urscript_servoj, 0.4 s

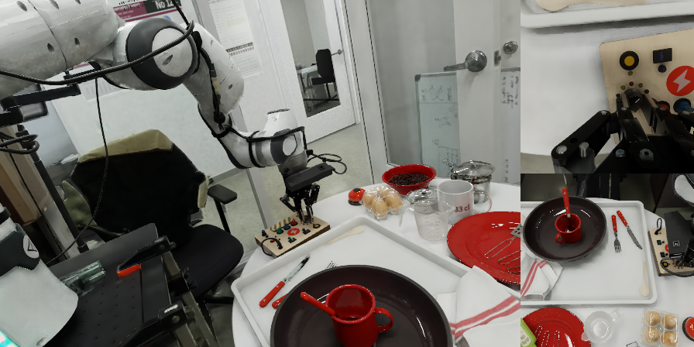R joints 20 80 7 -69 -14 148 -51, 617 301 52, 1 -1 -100, -99 10 -1, 23. Camera 240 -475 551, 31 88 -35, 87 -41 -27
servoj([0.3460, 1.3925, 0.1252, -1.2065, -0.2524, 2.5899, -0.8945])
rq_move(189)

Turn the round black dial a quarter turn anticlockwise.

servoj([0.3118, 1.4137, 0.1629, -1.1687, -0.2783, 2.5541, -1.0583])
rq_move(255)
